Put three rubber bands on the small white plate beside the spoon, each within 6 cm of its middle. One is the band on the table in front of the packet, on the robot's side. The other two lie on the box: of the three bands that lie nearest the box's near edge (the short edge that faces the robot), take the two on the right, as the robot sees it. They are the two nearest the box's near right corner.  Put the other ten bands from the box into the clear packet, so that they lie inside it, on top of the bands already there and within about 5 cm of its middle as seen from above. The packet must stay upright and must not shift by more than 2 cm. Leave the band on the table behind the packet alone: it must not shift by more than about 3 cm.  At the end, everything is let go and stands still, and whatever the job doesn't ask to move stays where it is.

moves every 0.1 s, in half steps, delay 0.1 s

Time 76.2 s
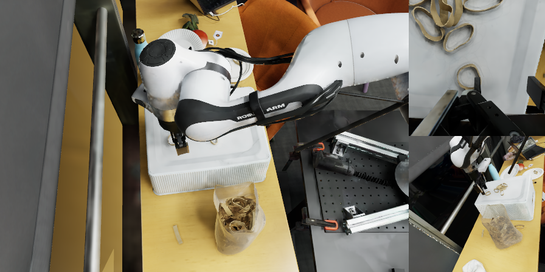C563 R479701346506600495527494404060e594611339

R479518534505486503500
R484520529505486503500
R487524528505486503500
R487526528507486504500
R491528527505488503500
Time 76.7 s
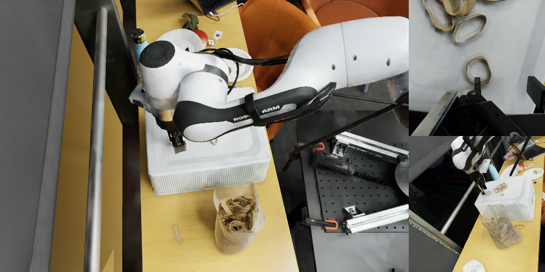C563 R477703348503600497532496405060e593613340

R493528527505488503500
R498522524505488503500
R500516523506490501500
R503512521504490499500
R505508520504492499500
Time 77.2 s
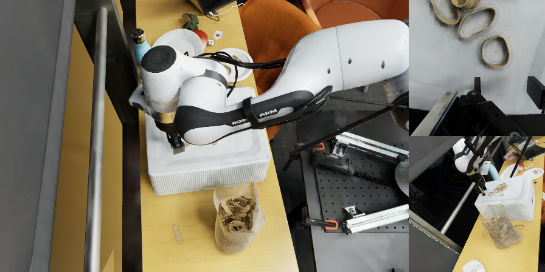C563 R475706349501600498534498406060e593614340

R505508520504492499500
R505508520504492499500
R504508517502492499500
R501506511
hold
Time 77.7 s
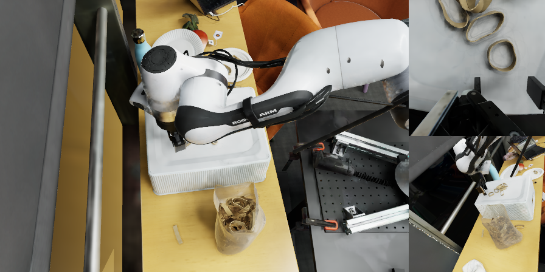C563 R475707351501600500537500407060e593614340

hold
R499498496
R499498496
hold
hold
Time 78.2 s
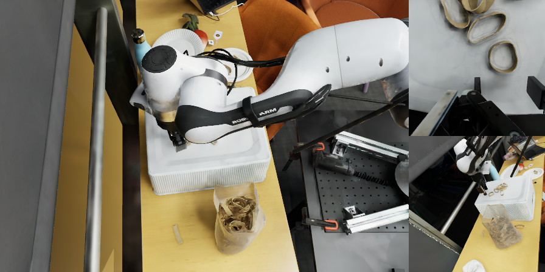C563 R476707351502600500538499408060e592615341

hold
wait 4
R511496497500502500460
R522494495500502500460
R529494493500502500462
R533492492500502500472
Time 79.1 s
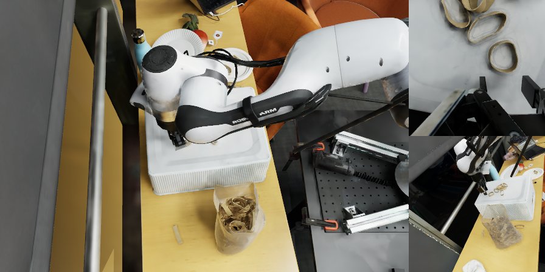C563 R476707351501600500538499408043e593614341

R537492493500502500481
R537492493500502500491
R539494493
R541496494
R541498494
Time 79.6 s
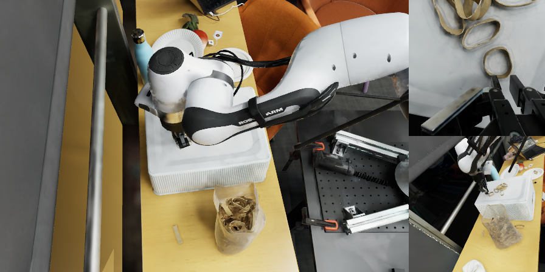C563 R478707350501600500538500408020e595610341

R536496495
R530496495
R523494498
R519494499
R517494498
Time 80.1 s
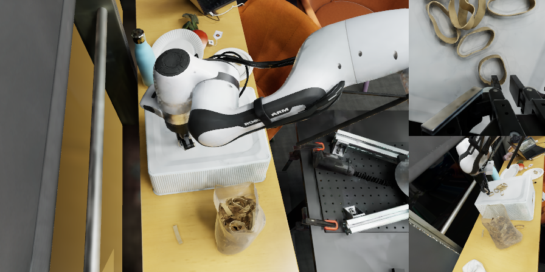C563 R481708350501600500539500408020e597607340

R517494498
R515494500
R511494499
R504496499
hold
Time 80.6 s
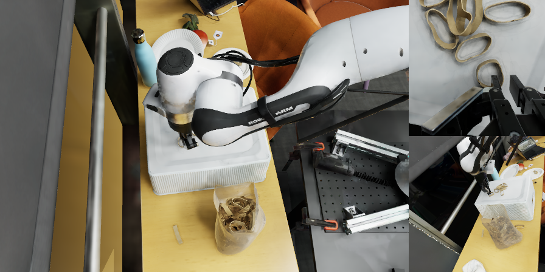C563 R483707350501600500538500408020e598606340

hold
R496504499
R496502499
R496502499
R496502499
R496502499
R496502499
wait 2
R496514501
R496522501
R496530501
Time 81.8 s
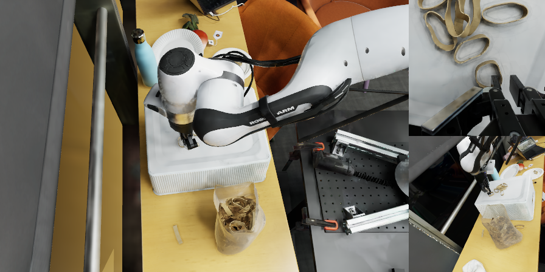C563 R484707350501600500537500407020e598605340

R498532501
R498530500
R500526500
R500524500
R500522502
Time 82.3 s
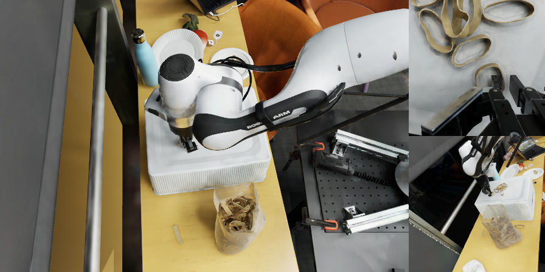C563 R483712350501600500537499407020e597607340

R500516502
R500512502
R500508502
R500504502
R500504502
